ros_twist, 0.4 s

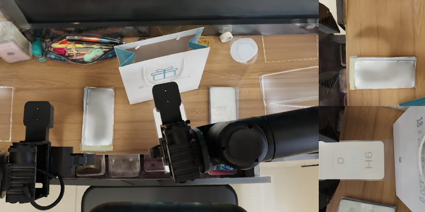R 231 -41 52, 11 2 -99, 22 -98 0, 73. L 203 209 53, 9 0 -100, -1 -100 0, 75. Camera 152 -2 855, 22 0 -98, 0 -100 0

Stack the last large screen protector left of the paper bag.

right_twist: {linear: {x: -0.035, y: 0.241, z: -0.001}, angular: {x: 0.04, y: 0.01, z: -0.28}}
right_gripper: {position: 0.067}
left_twist: {linear: {x: -0.001, y: 0.245, z: 0.010}, angular: {x: 0.02, y: 0.00, z: -0.01}}
left_gripper: {position: 0.076}
